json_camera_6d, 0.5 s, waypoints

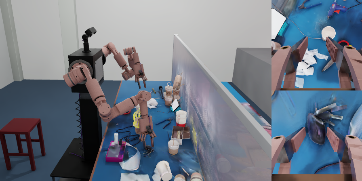R 82 351 1522, 13 98 11, -88 17 -45, 48. L 57 -31 2027, 21 97 -13, -91 15 -38, 41. Camera 870, 0 -94 -34
{"right": {"position": [0.082, 0.351, 1.522], "rotation": [0.462, 0.039, -0.886, -0.877, 0.169, -0.450], "gripper": 0.048}, "left": {"position": [0.057, -0.031, 2.027], "rotation": [0.348, -0.197, -0.916, -0.913, 0.152, -0.380], "gripper": 0.041}}

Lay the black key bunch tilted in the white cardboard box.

{"right": {"position": [0.080, 0.354, 1.521], "rotation": [0.460, 0.042, -0.887, -0.879, 0.166, -0.447], "gripper": 0.028}, "left": {"position": [0.057, -0.031, 2.026], "rotation": [0.345, -0.195, -0.918, -0.915, 0.149, -0.376], "gripper": 0.042}}
